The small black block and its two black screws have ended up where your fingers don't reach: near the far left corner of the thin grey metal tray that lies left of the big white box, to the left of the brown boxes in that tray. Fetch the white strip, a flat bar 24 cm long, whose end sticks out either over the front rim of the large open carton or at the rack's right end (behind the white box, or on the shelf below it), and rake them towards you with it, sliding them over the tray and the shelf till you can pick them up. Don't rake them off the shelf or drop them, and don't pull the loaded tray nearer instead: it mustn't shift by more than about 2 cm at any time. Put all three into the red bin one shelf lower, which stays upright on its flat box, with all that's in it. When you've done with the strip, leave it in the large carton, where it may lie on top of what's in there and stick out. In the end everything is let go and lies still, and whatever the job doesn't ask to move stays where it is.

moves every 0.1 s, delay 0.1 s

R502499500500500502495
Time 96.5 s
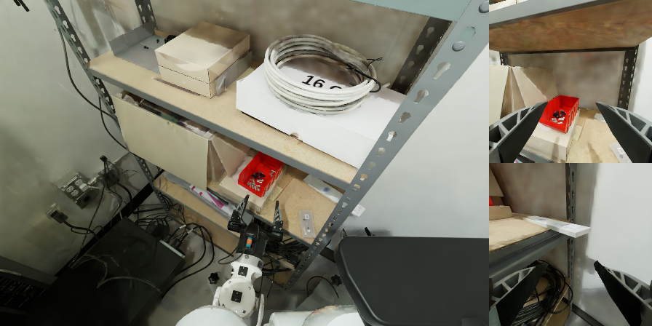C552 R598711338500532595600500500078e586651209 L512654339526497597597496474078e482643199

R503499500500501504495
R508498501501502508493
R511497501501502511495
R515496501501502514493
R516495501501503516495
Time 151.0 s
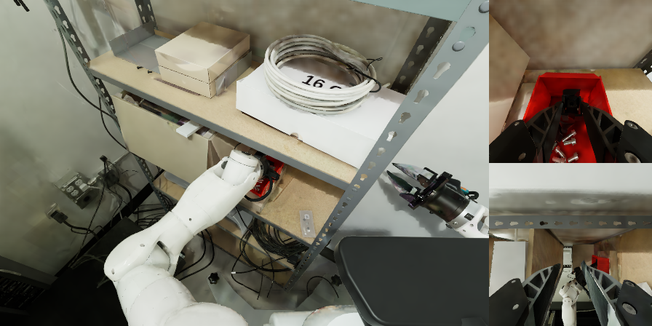C552 R598633350434500575500600500034e660582245 L520679387539571559584499446027e445632287

L500507503
L502507503499500501490
L501504501499500501514
L500501501499500501510e499495504
L500499501500500500507e498495503
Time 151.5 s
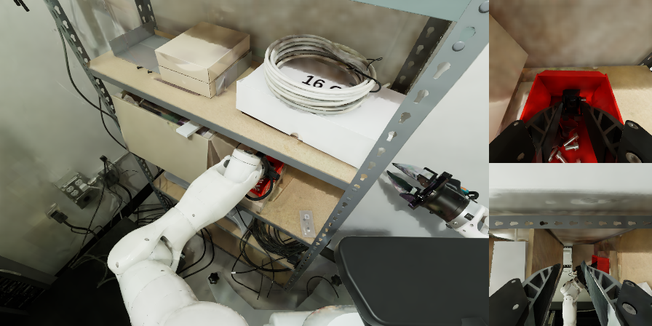C552 R598633350434500575500600500034e660582245 L520682387537573557584499446036e446631289

L499500501
hold
hold
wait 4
L498496497
L496493495501500499500
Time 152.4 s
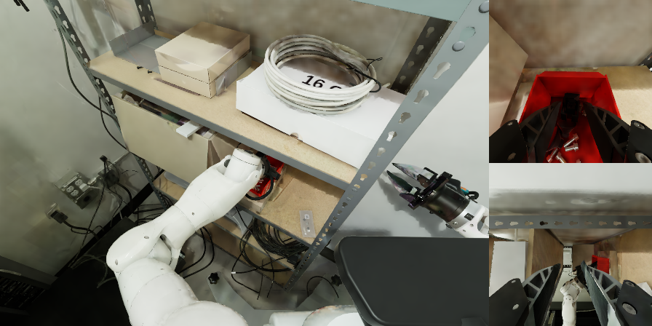C552 R598633350434500575500600500034e660582245 L520681387537573557584500446036e444630288

L492485489503500498500
L488479483504499498500
L482472476505497497500
L478468471506495497500e468482469
L476474473505494497500e471480470
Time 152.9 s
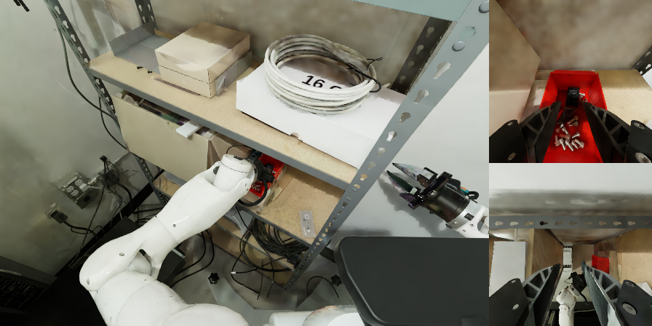C552 R598633350434500575500600500034e660582245 L511670378537567565587500451036e435626279

L478479476505495498500
L478483477505494498500
L488490486503497499500
L486491487502497499500
L477487485504495498500
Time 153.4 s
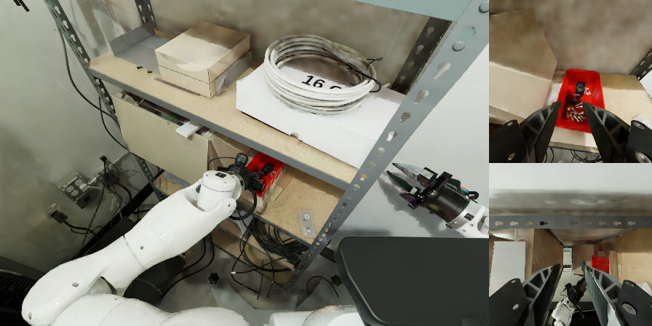C552 R598633350434500575500600500034e660582245 L502662369533561572591500459036e424615266

L471485482505494498500
L467480483506493498500
L462474486507492498500
L460469494508493499500
L461466500508494499500
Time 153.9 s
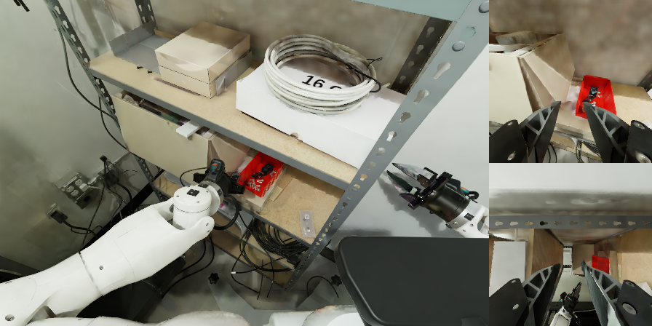C552 R598633350434500575500600500034e660582245 L483650363525550583596500472036e418594253

L460464505508494499500
L460463507508494499500
L459464512505496499500
L458466516503497500500e507471489
L456466522501497501500e505480494
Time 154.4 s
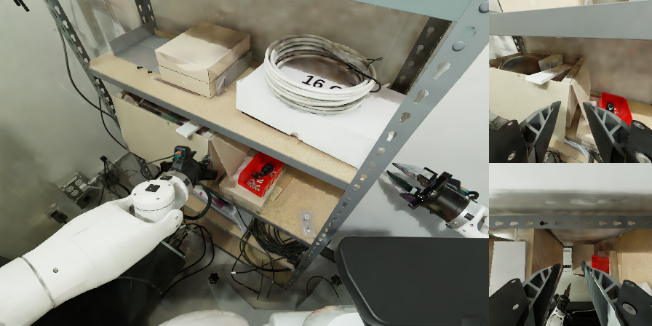C552 R598633350434500575500600500034e660582245 L463632368519540590598499480036e419575245

L457469525
L456468527499499501500
L456467527498499501500
L457466527499499500505
L456467527499499500505
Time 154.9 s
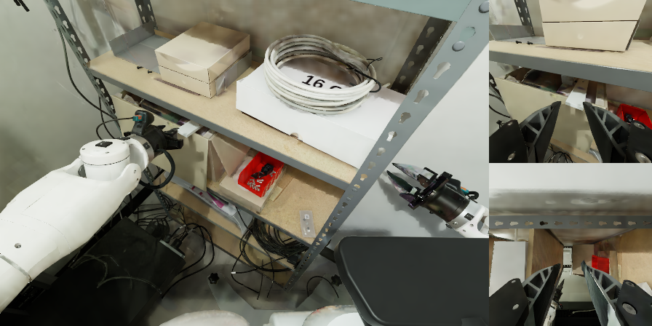C552 R598633350434500575500600500034e660582245 L442618380518544588598500480037e419578248

L458467528498499501500
L460464529497499500500
L467460532496498499500
L475454538496497497500e519531574
L486458540496497498500e517485562
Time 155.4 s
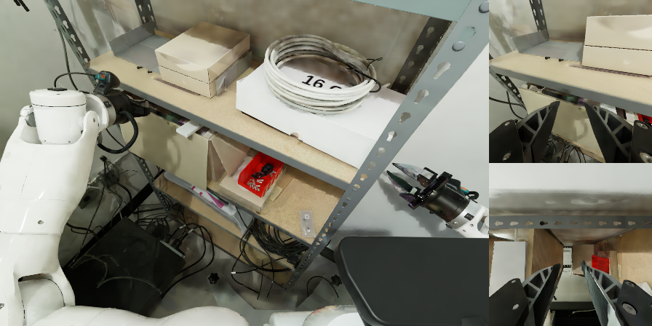C552 R598633350434500575500600500034e660582245 L424605393515553583598501482040e420599265

L491469538495498500500e515466550
L494478532495499501500e516465540
L495488516497499500500
L497495512
L500498516
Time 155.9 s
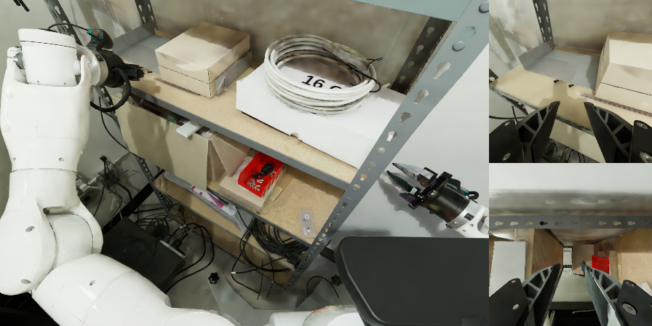C552 R598633350434500575500600500034e660582245 L421596406513558580599500484040e427591284

L505498517499500500500
L502498512
L501498510
L500498507e503490503
L502499506e502490502
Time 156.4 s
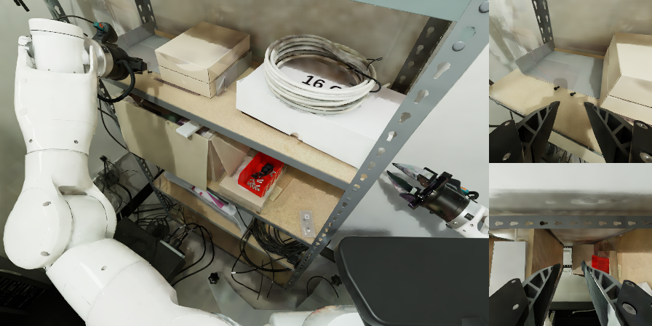C552 R598633350434500575500600500034e660582245 L423596413514559580599499484040e431588290

L499500505
L501500507
L502499507
L502499505
L501499502
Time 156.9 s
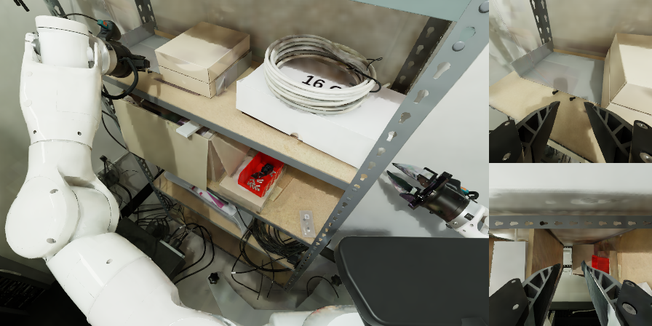C552 R598633350434500575500600500034e660582245 L423596416513559580599500484040e432586292

hold
hold
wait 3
L501504505500500500487
L502509510500500500487
L503517514500500500489
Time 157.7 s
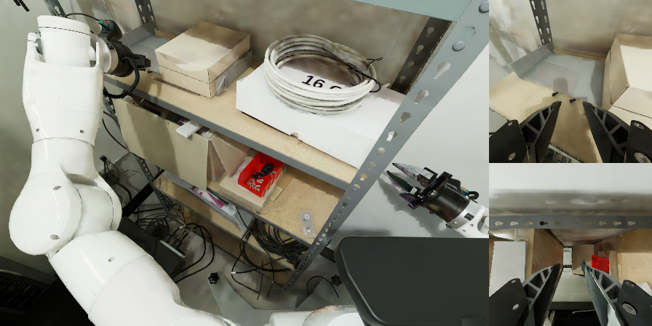C552 R598633350434500575500600500034e660582245 L424597418513558580599500484029e434586294

L503522516499500500495
L502521513
L501516509
L499512504
L499510501
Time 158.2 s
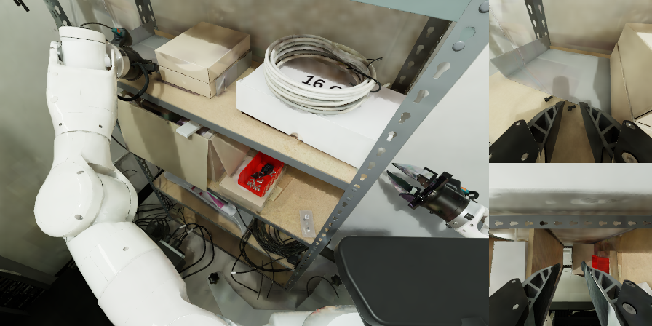C552 R598633350434500575500600500034e660582245 L425604424513559580599500484025e438586298

L499506500500499500475
L499503500500499500475
L500502499499500500487
L499502499499500500487
L499502500500500500487
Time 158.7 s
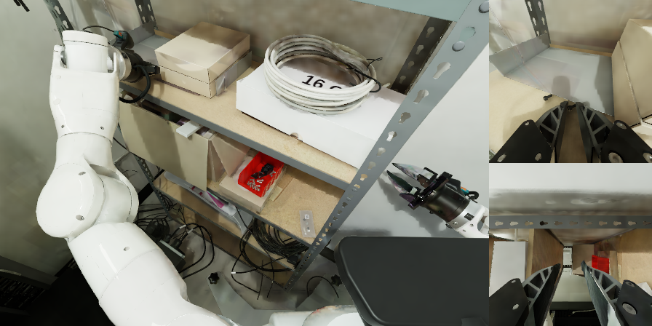C552 R598633350434500575500600500034e660582245 L425605424513559580599500484013e438587298

L499498497
L499494494
L498486490
L498479488e491489490
L498479490e493488491
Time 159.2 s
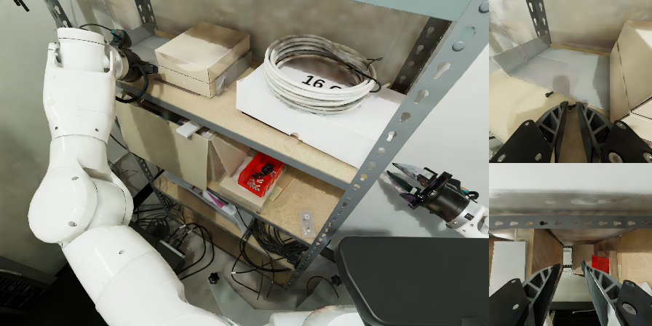C552 R598633350434500575500600500034e660582245 L425601420514558580599499484013e436586296

L497486492
L499494496
L499496499
hold
hold
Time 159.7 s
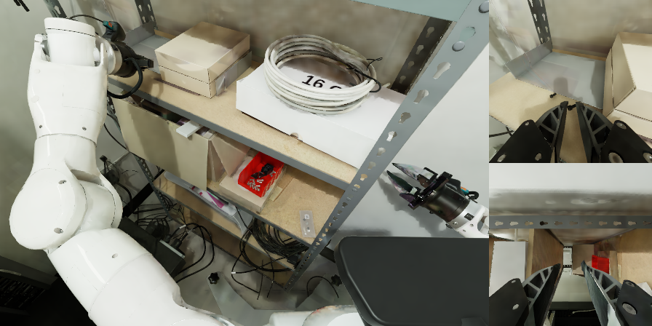C552 R598633350434500575500600500034e660582245 L424597418513559580599500484013e432585291

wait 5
L500500494501500500490
L501500487503500499490
L501502475505501499490
L503503467507502499490
L503502474506502500490
L506505474505501500490
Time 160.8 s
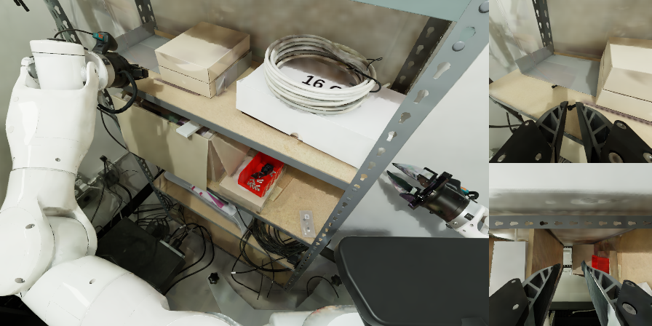C552 R598633350434500575500600500034e660582245 L423597407514551585599500484013e424590276

L509506469507500499490
L506508464507500500490
L513514467506499500490
L517518470505497500490
L520522472503497500490
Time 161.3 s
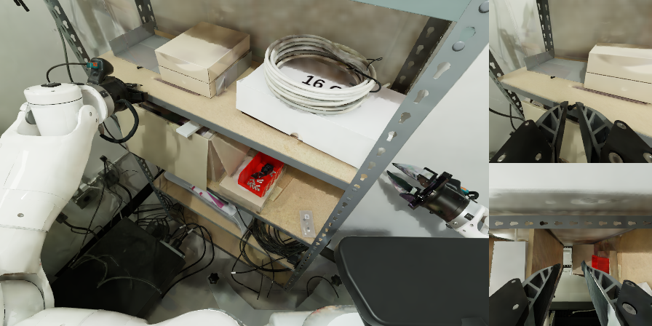C552 R598633350434500575500600500034e660582245 L428600392512538592599499487013e418591256

L522523476502498500490
L525525480501499501490
L527526481500499500490
L519518487
L519518488
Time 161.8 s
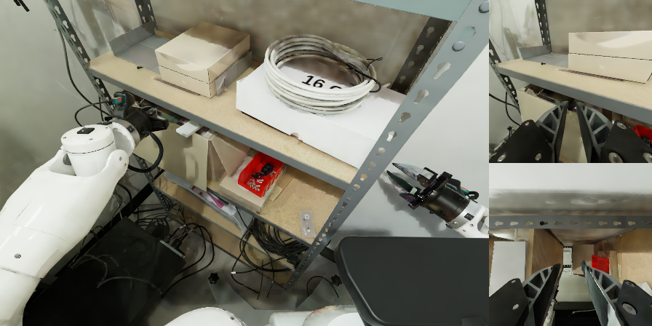C552 R598633350434500575500600500034e660582245 L438610382510535593599500490013e417588244

L522520486500501500490
L528525484
L518518489
L519517489498502501490
L522520486499503501490
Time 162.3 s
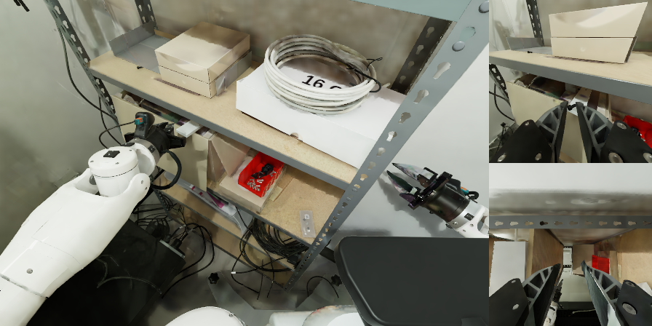C552 R598633350434500575500600500034e660582245 L448618376511535593599500489013e417586241

L528524484499503500490
L518518489
L519518489498503500490
L522521487498503500490
L527525485498503500490
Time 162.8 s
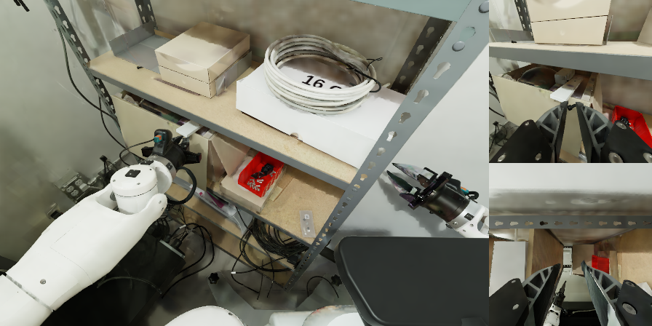C552 R598633350434500575500600500034e660582245 L459628370515536592599500484013e417586241

L519517490
L520519491497503500490
L524522491496503501490
L529526489496504500490
L520518492497503500490
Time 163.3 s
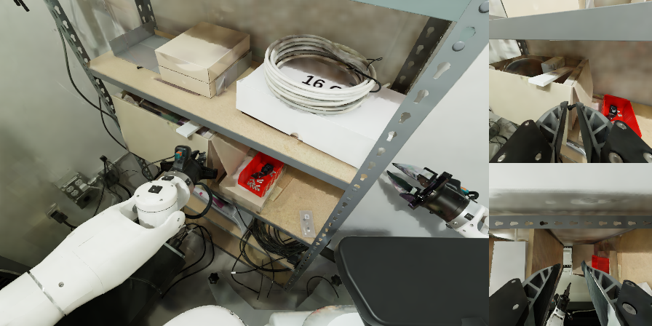C552 R598633350434500575500600500034e660582245 L470638366519540590598500479013e417588244

L518519493496503501490
L523523494496504501490
L528528492494505501490
L519519494496503501490
L519518496496503501490
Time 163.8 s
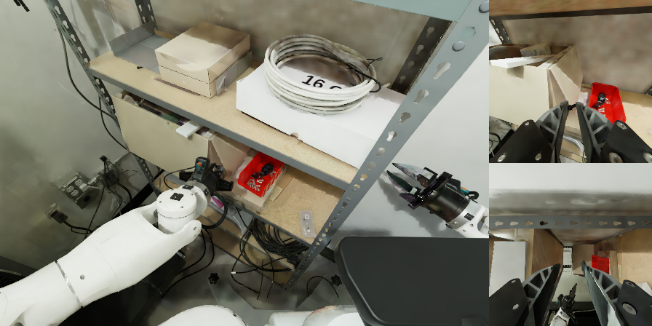C552 R598633350434500575500600500034e660582245 L480648363524546585596501473013e417592251

L523524496495504501490
L526528495494505501490
L516519496496503501490
L516518501496504501490
L521524505494505502490
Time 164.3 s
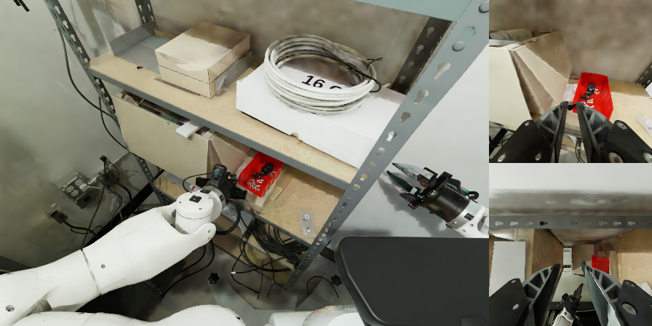C552 R598633350434500575500600500034e660582245 L490658362528553580594500466013e419598259

L526527505493506502490
L523526510493507503490e510525524
L521525515494507503490e512526524
L521523518494506502490
L518523516495506502490
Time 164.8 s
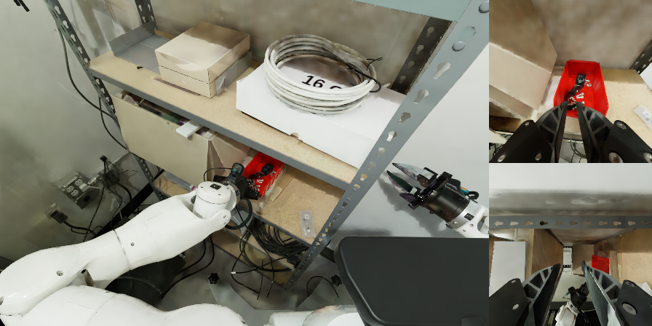C552 R598633350434500575500600500034e660582245 L503671367535564568589500454013e423607271

L513519516497505502490
L509519512496504502490
L508513509497503501490
L505511507
L504511505499501501490
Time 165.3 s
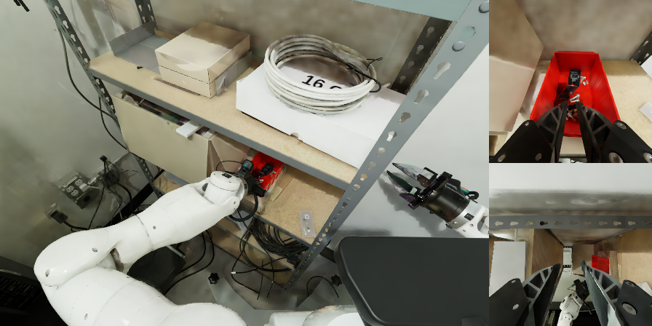C552 R598633350434500575500600500034e660582245 L508679373538568563586500448013e428612280

L503510503
L502509502499502500490
L502508502
L501505502
L502505501
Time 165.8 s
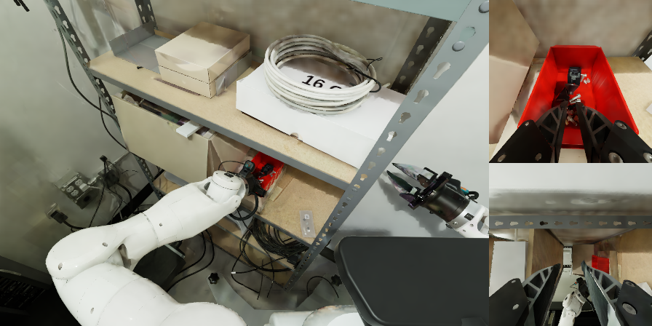C552 R598633350434500575500600500034e660582245 L509683374539569561584500446013e430614282

L502507501499501501490
L502507500
L501503500500500500514
L501501500500500500512
L500501499500500500509
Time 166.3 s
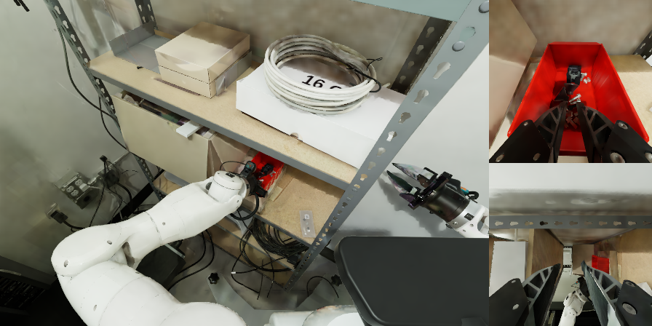C552 R598633350434500575500600500034e660582245 L510685375539569561584500446023e431615283

hold
hold
hold
hold
hold
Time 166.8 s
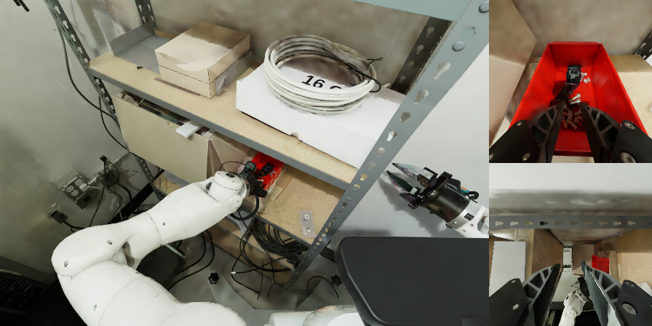C552 R598633350434500575500600500034e660582245 L510685375539569561584500446023e430614282

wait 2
L499496498
L498491496
L495481491
L492472489501499499500
L485464487504495498500
L480461484506493498500
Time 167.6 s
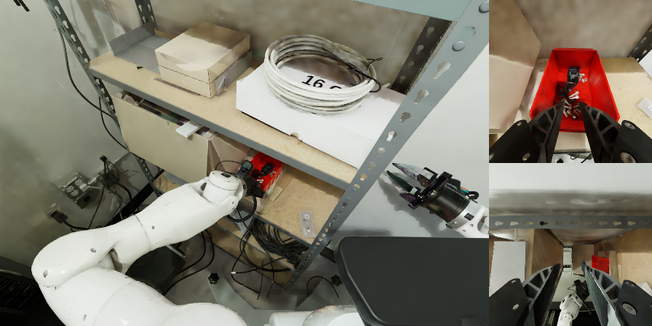C552 R598633350434500575500600500034e660582245 L505675370537568563586500449023e426609275

L475462482508491497500
L470463482509488495500
L467465485509488495500
L466465489509490496500
L463464496509491497500
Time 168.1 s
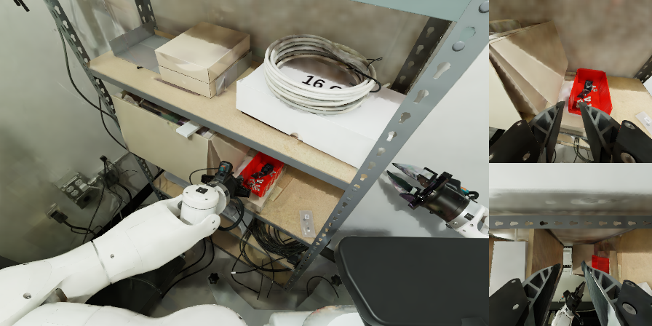C552 R598633350434500575500600500034e660582245 L489656363528554580594500467023e418597258

L462463501509492498500
L462462505508494498500
L462461508508494498500
L459462513508494499505
L458465516507494499505
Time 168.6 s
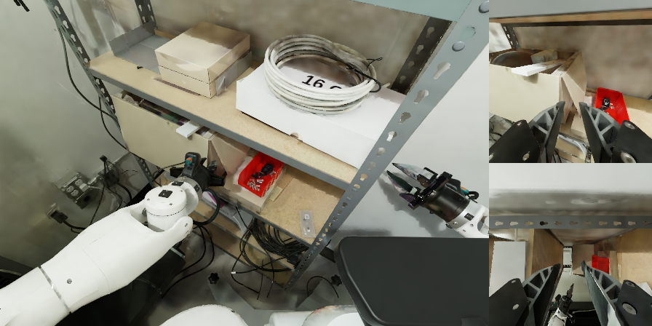C552 R598633350434500575500600500034e660582245 L469638365520541589598500478025e417586244

L462472518505495499506
L468477517503497500500e501492498
L470480517502497500500e501493501
L470482517502497500500
L470483518
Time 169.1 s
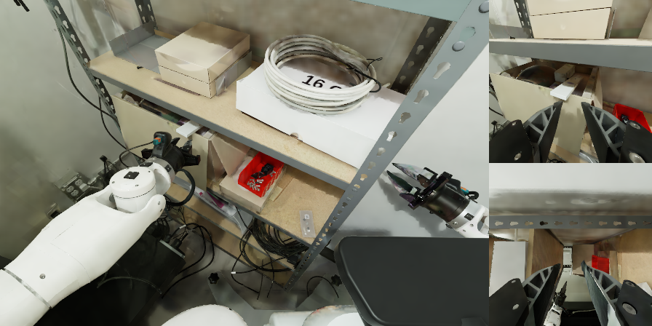C552 R598633350434500575500600500034e660582245 L453626373514536592599500485031e418583242

L470483518501497500500
L481487512502497500500
L484487512502499500507
L478485515501499500507
L470480519502497500500
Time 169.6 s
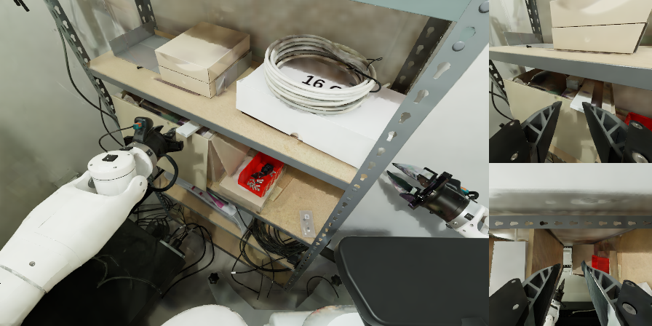C552 R598633350434500575500600500034e660582245 L441620380511535593599500488036e417584244

L482487512
L482487511501498499500
L477485515501498499500
L471479519502498500500
L482487511
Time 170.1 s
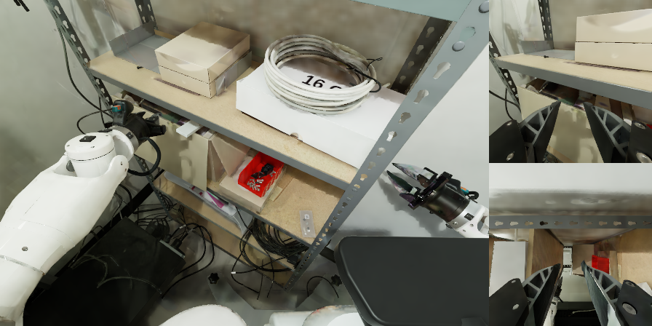C552 R598633350434500575500600500034e660582245 L429614388508534594600500491037e417587248

L483486512501498500500
L479484517500498500500
L474478520501497499500
L472473525498497499500
L473469532495497499500
